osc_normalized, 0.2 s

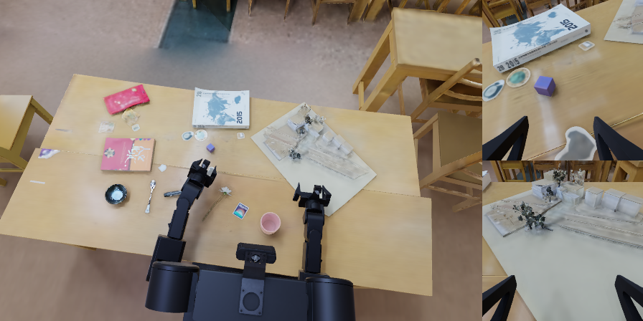R 441 -239 77, 93 -2 -36, -2 -100 0, 99. L 496 211 83, 88 -22 -43, -33 -92 -20, 64. Camera 15 37 1250, 40 2 -91, 10 -100 2

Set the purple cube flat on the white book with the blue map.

[0.000, 0.000, 0.000, 0.000, 0.000, 0.000, -0.98, 0.169, 0.006, -0.017, -0.052, 0.088, -0.121, -0.30]
